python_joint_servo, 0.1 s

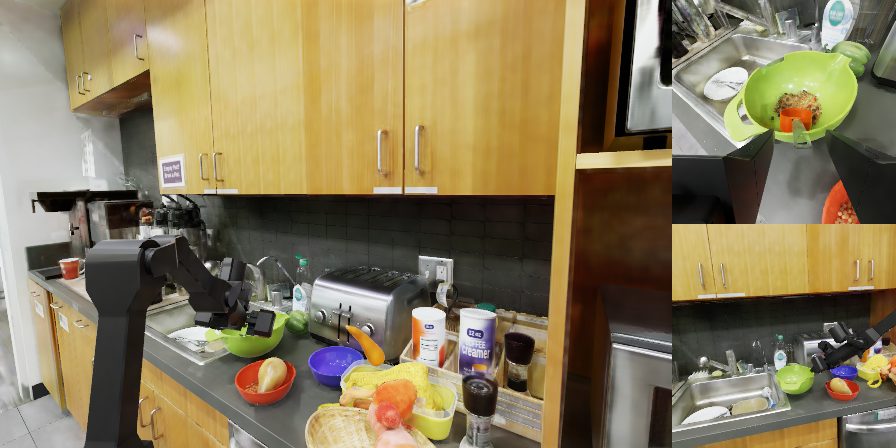R joints 33 105 62 6 -8 7, 405 294 133, 59 55 -59, 57 -80 -18, 46. Camera -81 -402 491, 79 61 -12, 61 -79 -2
arm.servo_j([0.580, 1.840, 1.086, 0.111, -0.136, 0.122])
arm.gripper.move(0.046)

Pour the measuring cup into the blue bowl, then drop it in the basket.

arm.servo_j([0.569, 1.909, 1.091, 0.164, -0.167, 0.084])
